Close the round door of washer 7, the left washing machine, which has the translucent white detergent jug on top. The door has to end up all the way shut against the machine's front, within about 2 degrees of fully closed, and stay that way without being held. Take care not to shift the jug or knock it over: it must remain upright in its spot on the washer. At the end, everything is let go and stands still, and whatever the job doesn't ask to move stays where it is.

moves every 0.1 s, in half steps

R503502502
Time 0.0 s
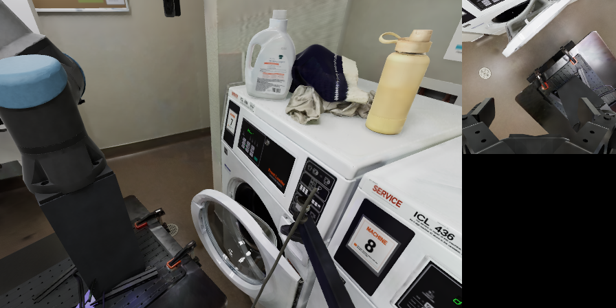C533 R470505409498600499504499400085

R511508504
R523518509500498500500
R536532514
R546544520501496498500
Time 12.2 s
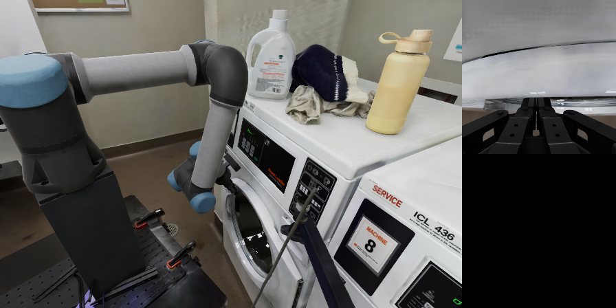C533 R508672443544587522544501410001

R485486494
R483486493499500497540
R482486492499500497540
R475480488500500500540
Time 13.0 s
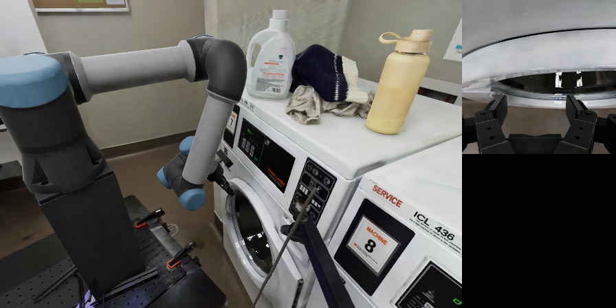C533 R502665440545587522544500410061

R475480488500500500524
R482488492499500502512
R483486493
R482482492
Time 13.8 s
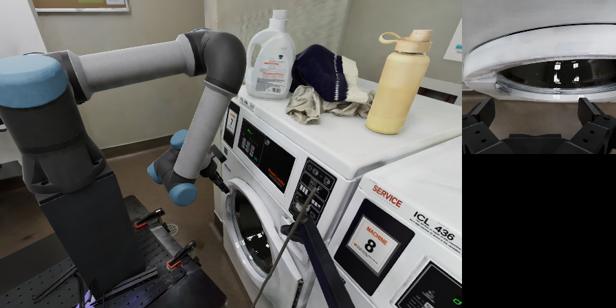C533 R496657436545587522544500410085

R496502500
R494502499
R494502499
R494502499
R497504498
R497502498
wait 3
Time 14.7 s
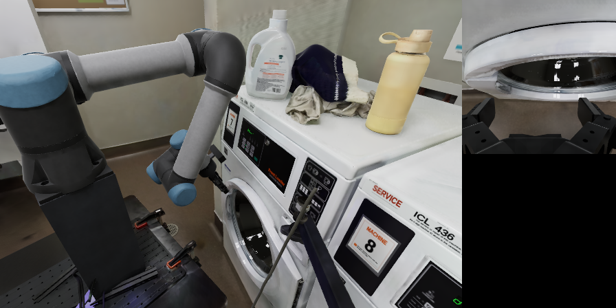C533 R495657436544587522545500410085

hold
hold
hold
hold
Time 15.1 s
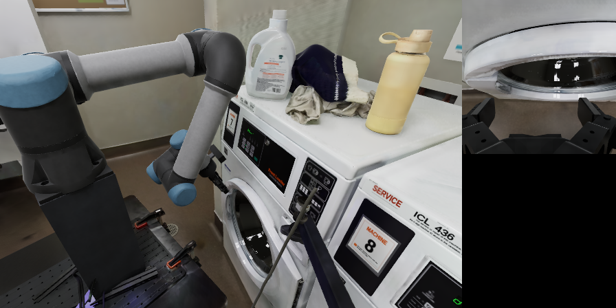C533 R495657436544587522545500410085

hold
hold
hold
hold
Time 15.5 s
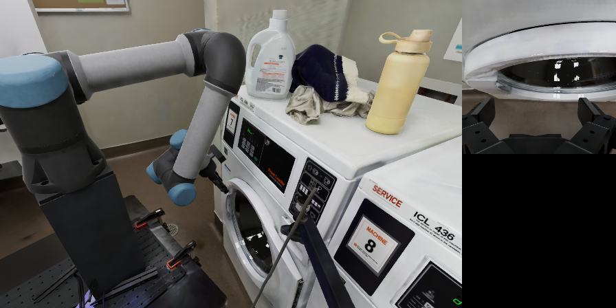C533 R495657436544587522545500410085

hold
hold
hold
hold
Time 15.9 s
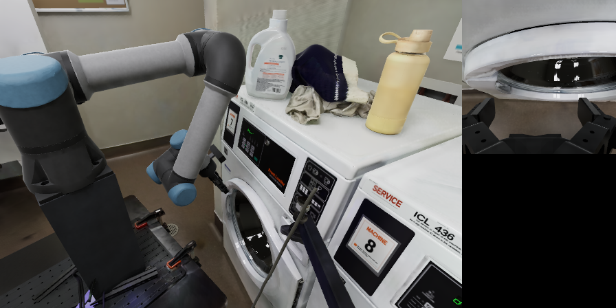C533 R495657436544587522545500410085

done
